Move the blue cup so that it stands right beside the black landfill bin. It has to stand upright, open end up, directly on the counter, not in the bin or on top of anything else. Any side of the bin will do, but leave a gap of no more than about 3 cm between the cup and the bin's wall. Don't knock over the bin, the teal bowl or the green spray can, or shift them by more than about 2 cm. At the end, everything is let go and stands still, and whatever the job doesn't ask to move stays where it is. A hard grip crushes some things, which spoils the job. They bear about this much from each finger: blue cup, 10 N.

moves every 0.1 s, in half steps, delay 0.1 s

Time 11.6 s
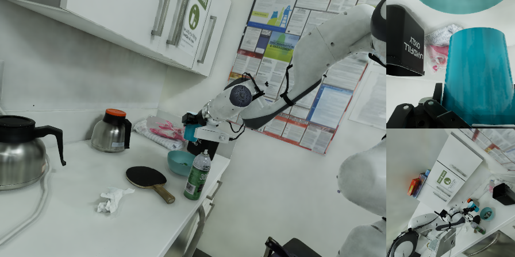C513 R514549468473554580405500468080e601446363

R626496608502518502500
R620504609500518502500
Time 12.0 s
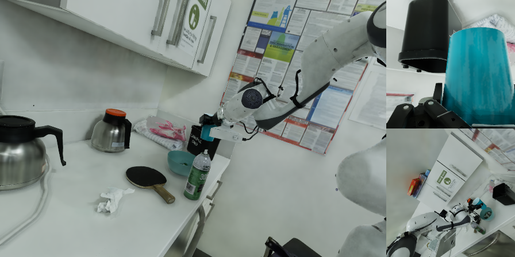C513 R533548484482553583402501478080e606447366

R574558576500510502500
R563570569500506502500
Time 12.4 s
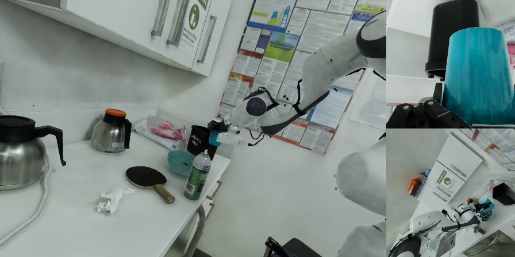C513 R545555494486554583401500483080e610452374

R538600552504506502500
R532604545504506502500
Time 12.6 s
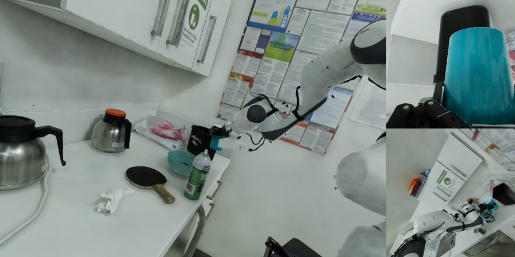C513 R549562498487555583401500484080e612455379

R525602539504506502500
R525600537504506502500
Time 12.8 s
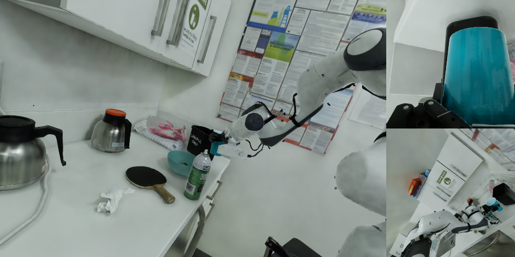C513 R552570500488555583401500485080e613459385

R520582534504504502500
R516568530506504501500
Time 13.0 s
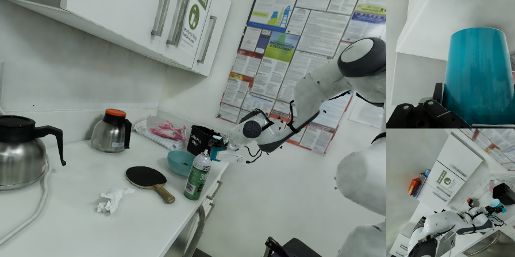C513 R554577502489555583401500486080e615463389

R509540523506502501500
R504518518506502501500
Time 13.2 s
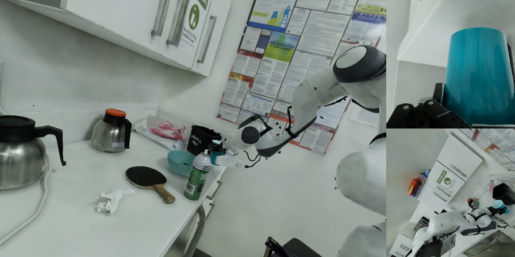C513 R555583503489556582401500487080e616467392

R502502514506502501500
R501494512506502501500
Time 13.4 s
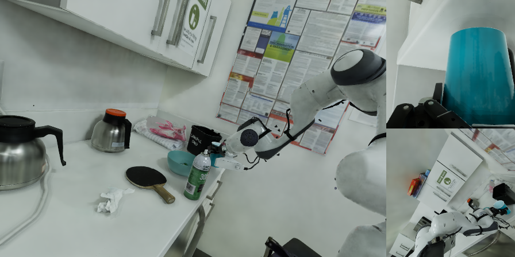C513 R555585504489556582401500487080e616469394

R501494508506502501500
R501496506506502501500
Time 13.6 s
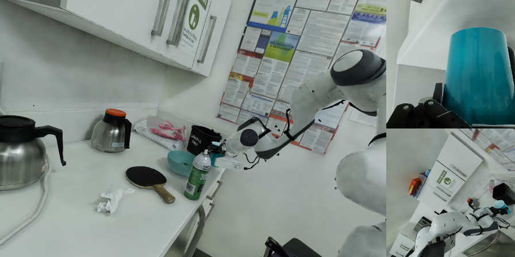C513 R555585505489555583401500487080e616469394

R500498504
hold
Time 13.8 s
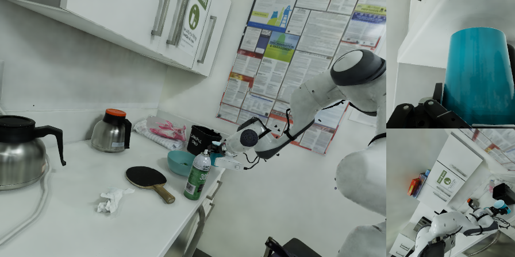C513 R555584505489554583401500488080e616469394

hold
hold
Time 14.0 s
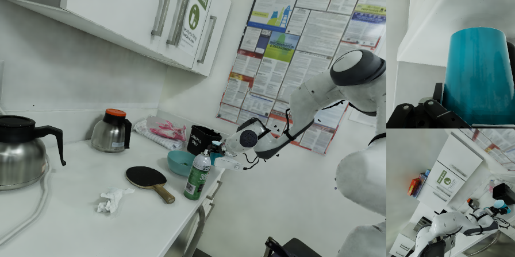C513 R555584506489553584401499488080e616469394

R504502498
R504500498
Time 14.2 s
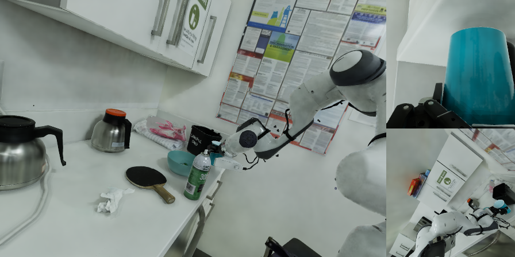C513 R555584506489553584401499488080e616469394

R504500498
hold
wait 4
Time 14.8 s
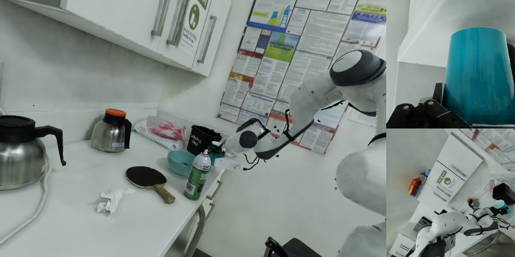C513 R555584505490553584401500488080e616469394

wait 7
R494508501
R488518501
R486526504
R484532504
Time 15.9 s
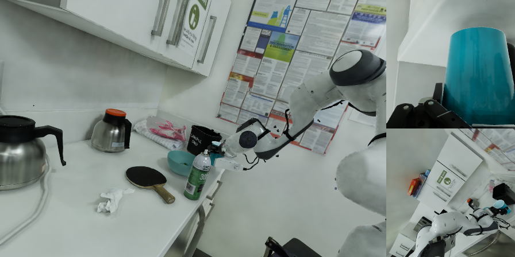C513 R555585505490553584401500488080e616469394

R487536506
R491540507
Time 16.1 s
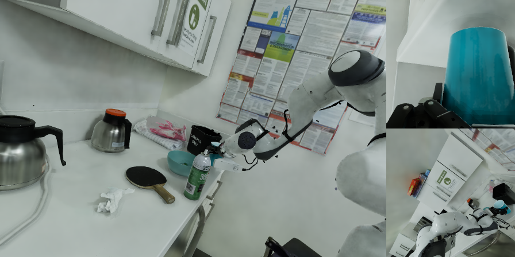C513 R554586505490553584401500488080e615470394

R491540509
R491540511
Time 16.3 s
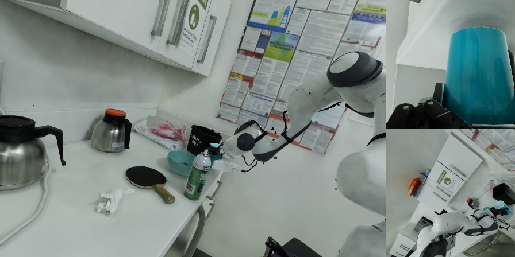C513 R554587505490553584401501488080e615470395

R491532513
R490524513
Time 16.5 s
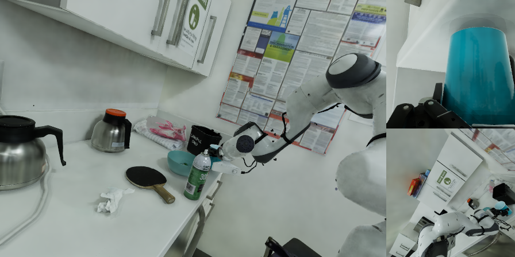C513 R554589504491553584401501488080e615471396

R490516513
R490514513
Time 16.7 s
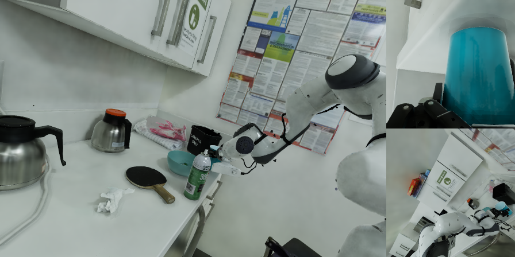C513 R554590504491553584401501488080e615472396

R490512513
R490514513
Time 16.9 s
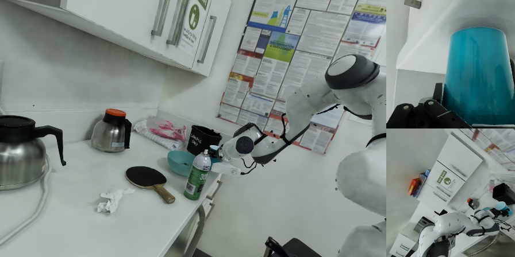C513 R554590504490553584401501488080e615472396

R491514511
R493512509
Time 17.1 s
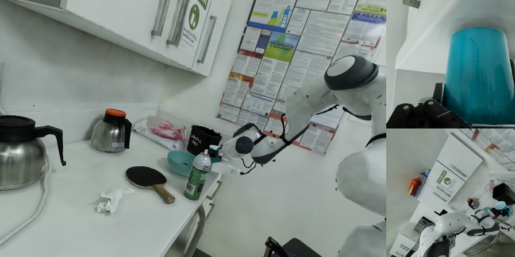C513 R553591505490553584401500488080e615473397

R497508504
hold
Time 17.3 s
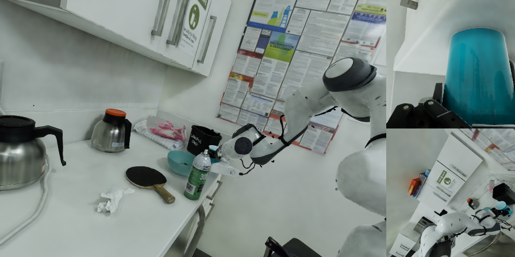C513 R553592506490553584401500488080e615474398

hold
R500496498
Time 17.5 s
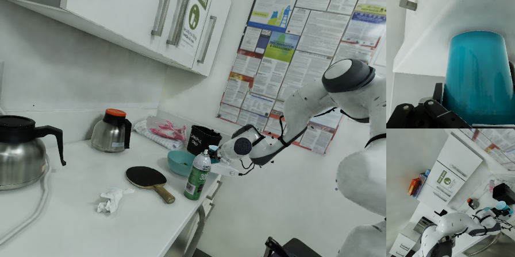C513 R553592506490553584401499489080e615475398

R500496498
R500496498
R502496496
R502496496
R502496496
R502496496
R502496496
R502496496
R502498496
R502498496
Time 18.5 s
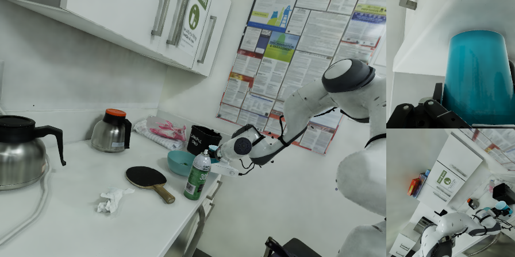C513 R553592506490553584401499488080e615475398

hold
hold
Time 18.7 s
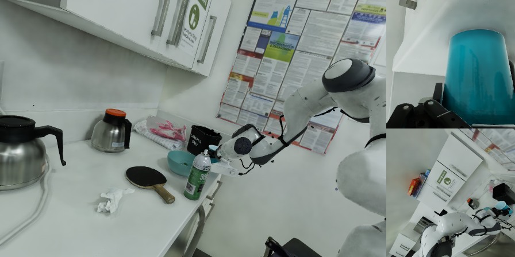C513 R553592506490553584401499488080e615475398

hold
hold
R504502498500500500508
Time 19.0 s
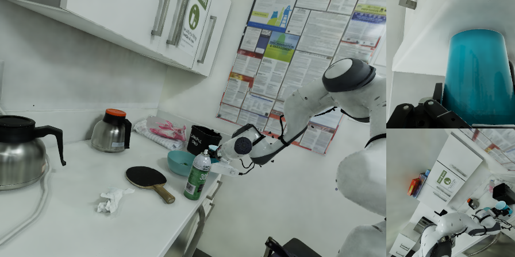C513 R552592506489553584401500488080e615474398

R506500499500500500508
R507496491500500500505
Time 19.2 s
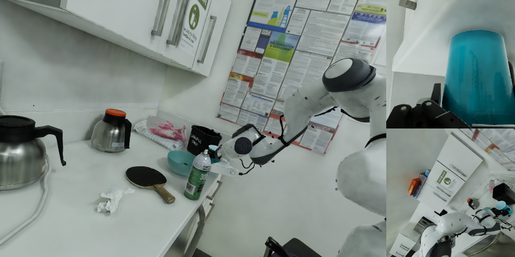C513 R552592506489553584401500488086e615474398

R508492483
R505488475
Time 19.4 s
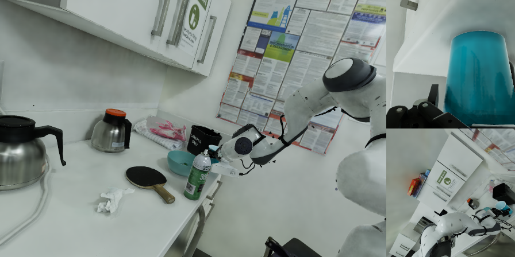C513 R553592505490553584401500488088e615474398

R504484469
R502480468
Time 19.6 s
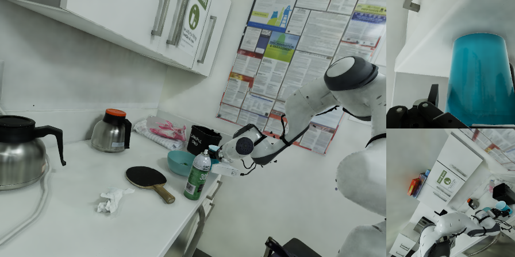C513 R554592504490554584401501487088e616473397

R502478468
R504474465
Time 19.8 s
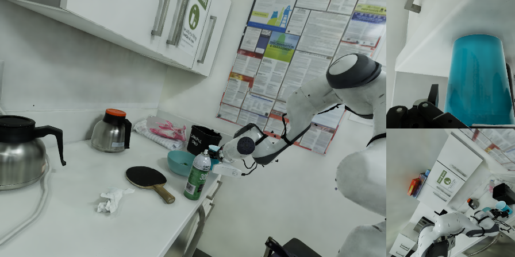C513 R554591501489554583401502486088e616471395

R504470465
R506456451502504504500
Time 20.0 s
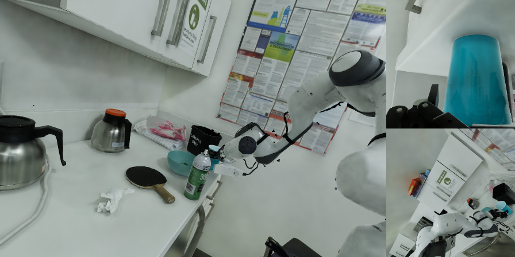C513 R554590499489555583401502486088e616469394

R507442439502504504500
R509430426502504504500
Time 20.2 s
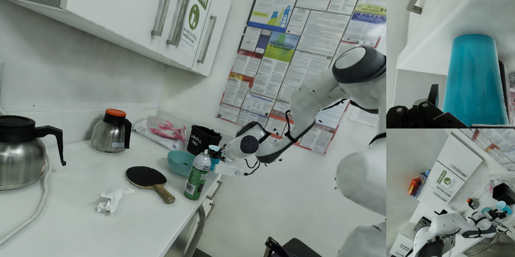C513 R554588496489555583401502485088e616466391

R512422418502506504500
R513428424502508504500
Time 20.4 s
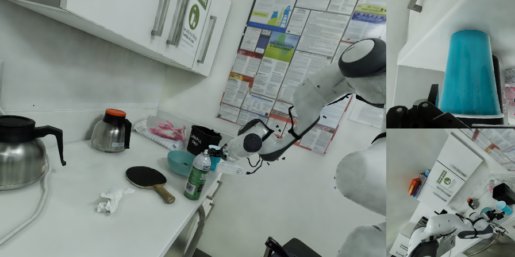C513 R554583491488554583401502485088e615461387

R512436432502508504500
R509454455501506506500
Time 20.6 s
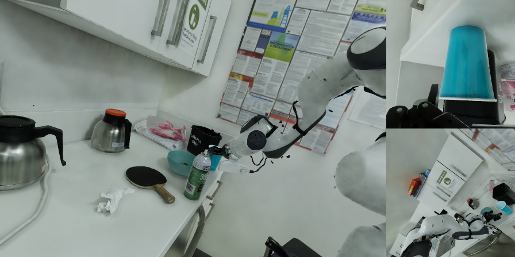C513 R555579486488554583401502485088e614456381

R507470475501506506500
R505482491501506506500
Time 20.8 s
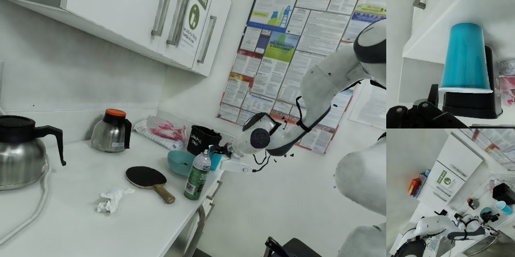C513 R555576482489553584401503485088e612453377

R502490500499506506500
R496494502499506506500
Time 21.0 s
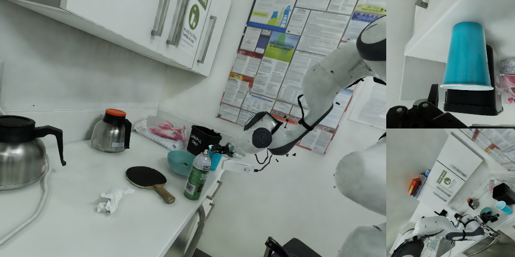C513 R556575481489553584401503485088e612452375

R494494503499506508500
R494494503501506506500
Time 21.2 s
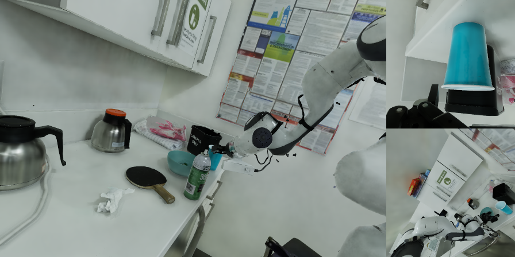C513 R557575481489553584401502486088e612452375

R495494505
R498496504
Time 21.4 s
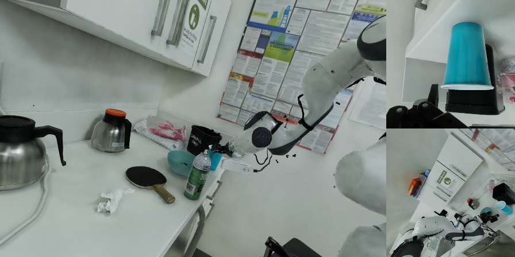C513 R556575481489554584401501487088e612452375

R499496506
R501496506
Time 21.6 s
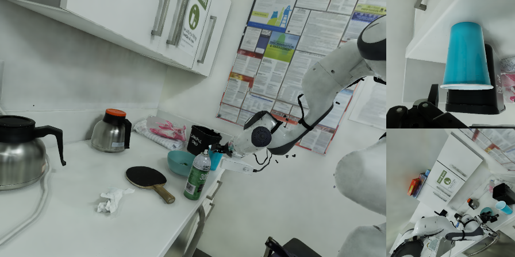C513 R556575481490554584401500488088e612452375

R501498506
R500498504
hold
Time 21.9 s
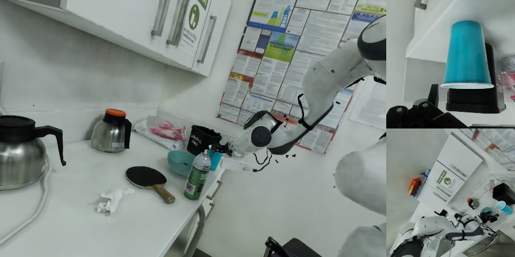C513 R556574481490553584401500488088e612452375

hold
hold
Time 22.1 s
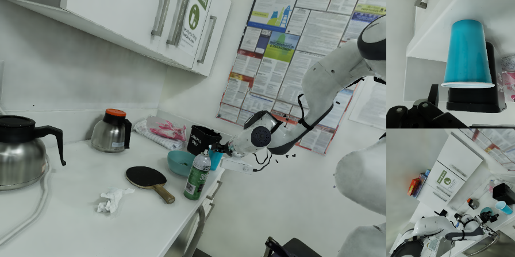C513 R556574481490553584401500488088e612452375

hold
hold
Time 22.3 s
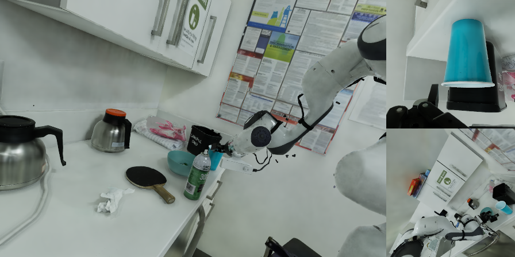C513 R556574481490553584401500488088e612452375

hold
hold
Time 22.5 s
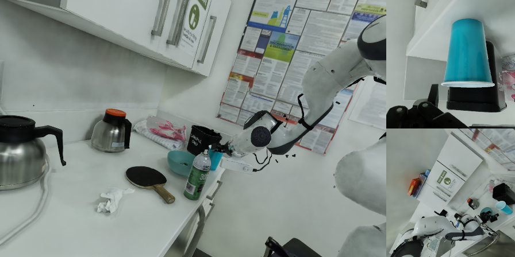C513 R556574481490553584401500488088e612452375

hold
hold
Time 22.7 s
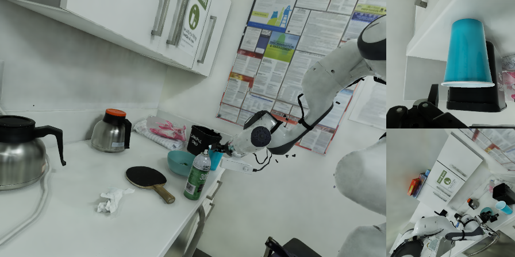C513 R556574481490553584401500488088e612452375

hold
hold
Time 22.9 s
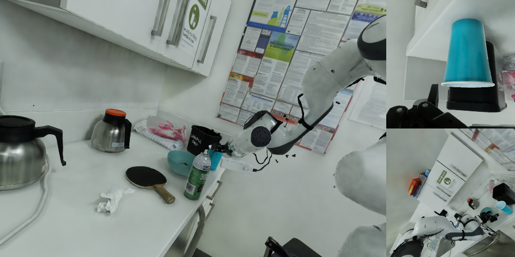C513 R556574481490553584401500488088e612452375

hold
hold
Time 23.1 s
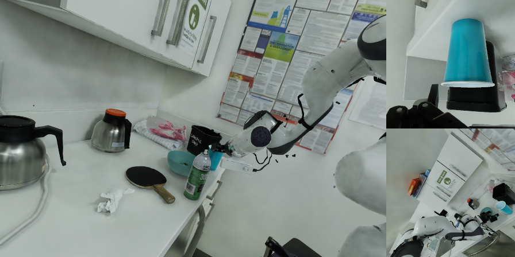C513 R556574481490553584401500488088e612452375

hold
hold
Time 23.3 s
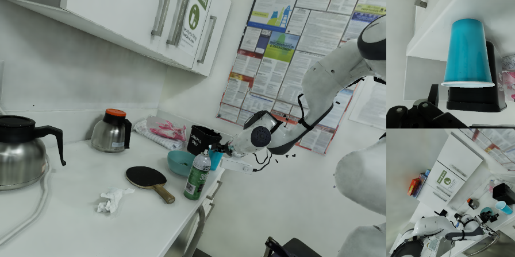C513 R556574481490553584401500488088e612452375

done
